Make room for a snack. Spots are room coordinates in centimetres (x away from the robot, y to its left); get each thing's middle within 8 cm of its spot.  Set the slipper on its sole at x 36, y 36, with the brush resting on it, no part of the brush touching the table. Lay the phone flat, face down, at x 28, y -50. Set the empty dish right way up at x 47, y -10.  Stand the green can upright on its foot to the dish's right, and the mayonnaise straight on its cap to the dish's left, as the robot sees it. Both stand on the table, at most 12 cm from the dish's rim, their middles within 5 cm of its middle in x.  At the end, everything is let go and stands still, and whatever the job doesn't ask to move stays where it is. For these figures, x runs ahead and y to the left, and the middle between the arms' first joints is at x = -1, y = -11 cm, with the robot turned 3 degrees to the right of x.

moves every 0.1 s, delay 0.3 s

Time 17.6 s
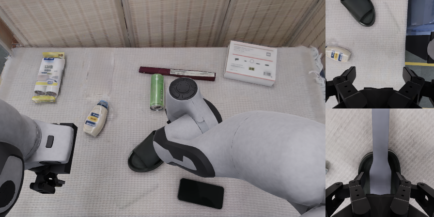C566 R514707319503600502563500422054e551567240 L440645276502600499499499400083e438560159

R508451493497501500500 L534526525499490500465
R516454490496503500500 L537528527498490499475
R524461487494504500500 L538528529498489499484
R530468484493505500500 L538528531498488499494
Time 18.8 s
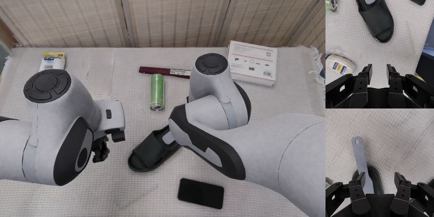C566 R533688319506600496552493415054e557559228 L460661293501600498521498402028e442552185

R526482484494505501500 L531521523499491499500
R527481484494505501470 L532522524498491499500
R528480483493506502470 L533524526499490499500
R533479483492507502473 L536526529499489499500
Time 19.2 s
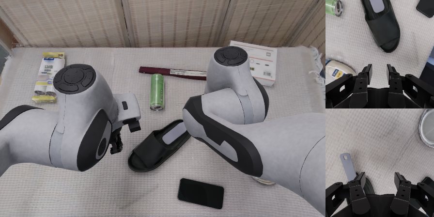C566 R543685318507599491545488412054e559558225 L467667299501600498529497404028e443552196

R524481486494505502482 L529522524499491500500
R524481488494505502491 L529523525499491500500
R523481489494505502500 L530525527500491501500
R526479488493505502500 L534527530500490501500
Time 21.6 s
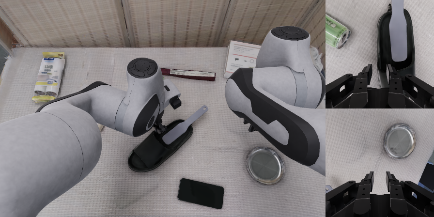C566 R568674312505597476530476408024e564556220 L493694319504600494554493416028e449563235

L501503503
L500502502
hold
hold
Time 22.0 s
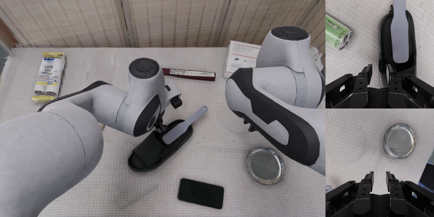C566 R568674312505597476530476408024e564556220 L493694320503600495554494416028e450563236

hold
hold
hold
hold
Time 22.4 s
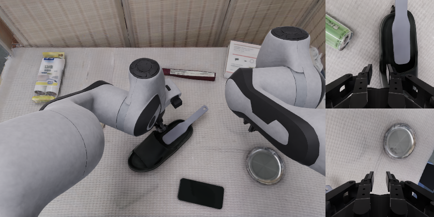C566 R568674311505597476530476408024e564556220 L493695320503600495555494416028e450564236

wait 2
L502507498
L504515497
L505523496
L506529496
L504532496
L502532497
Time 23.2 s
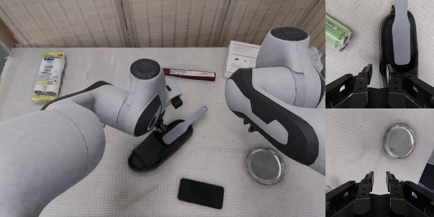C566 R568674311505597476530476408024e564556221 L494696320503600496554494416028e450564237

L500527498
L499522498
L499516499
L500512500
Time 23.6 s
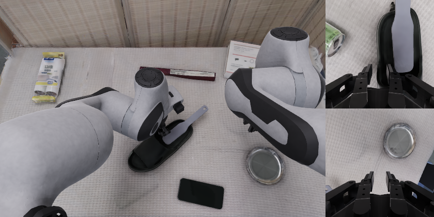C566 R568674311505597476530476408024e564556221 L495705319503600495554494416028e452567242

L500508500
L500507500
L500505500
L500505500
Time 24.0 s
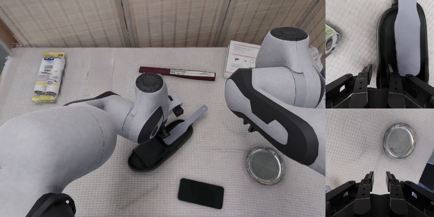C566 R568674311505597476530476408024e564556221 L495710319503600495554494416028e452570244

L500504500
L500503500
L500502500500499500472
L500502500500499500472
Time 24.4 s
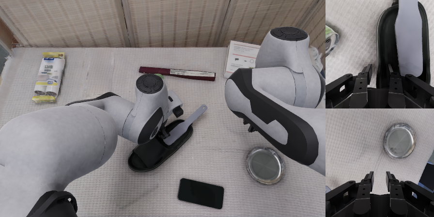C566 R568674311505597476530476408024e564556221 L495711319503600495554494416028e452570245

L500502500500499500475
L500502500500499500485
L500502500500499500488
L500502500500499500489
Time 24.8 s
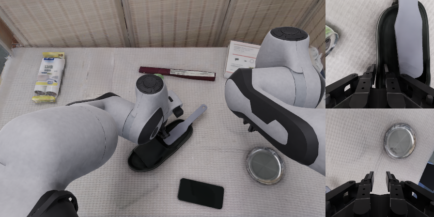C566 R568674312505597476530476408024e564556221 L495711319503600495555494416013e452570245

L500502500500500500490
hold
hold
hold
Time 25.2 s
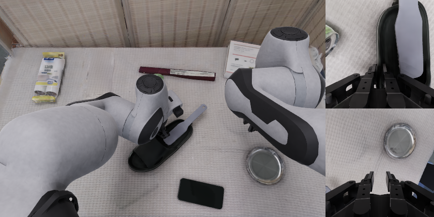C566 R568674312505597476530476408024e564556221 L495711319503600495555494417010e453570245

hold
L500492499
L500483499
L500465499
L500448498
L499441497
L499441495
L499455492
L499469491
L499481490
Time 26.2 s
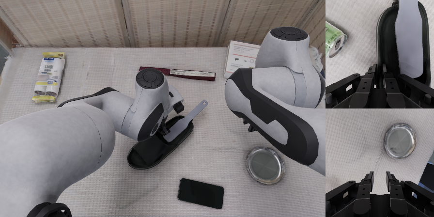C566 R568674312505597476530476408024e564556221 L495703321503600497555496417010e452567241

L499487490497500499490
L499488490497500499490
L499488490497500499490
L498488492
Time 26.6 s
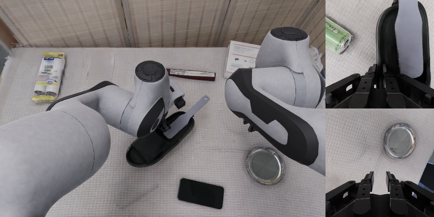C566 R568674312505597476530476408024e564556221 L495697321502600498555497417010e451564237

L498489495
L497493497
L497497498
L498501498
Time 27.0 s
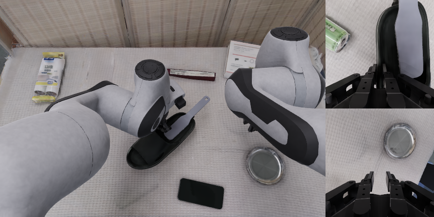C566 R568674312505597476530476408024e564556221 L496695319503600495556495418010e451564236

L500503499
L501503500
L502502502
L502501502
